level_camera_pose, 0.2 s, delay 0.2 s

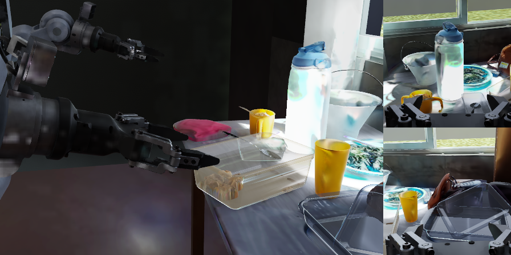R 11 197 521, 86 28 42, 43 2 -90, 90. L -86 177 1173, 96 26 -10, -10 1 -99, 90. Camera 431, 0 31 95, 100 -1 0
R503549380586528542543502410090 L478544543596526490490501401090

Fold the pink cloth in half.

L480550548591538485479512403039
